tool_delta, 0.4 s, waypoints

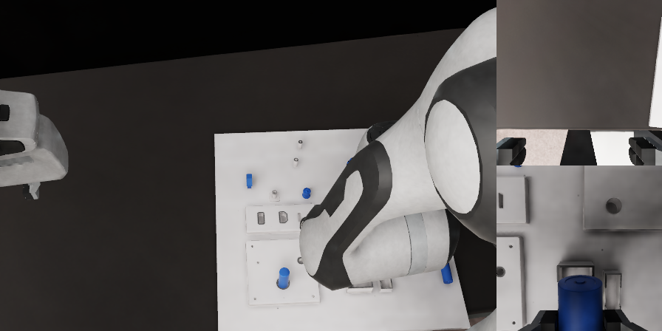R 177 896 435, 1 100 -7, 100 -1 5, 32. L -304 655 399, 0 100 -2, 99 0 16, 78. Camera 963, 0 83 56, 100 0 0

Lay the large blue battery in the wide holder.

R502496510500501500494
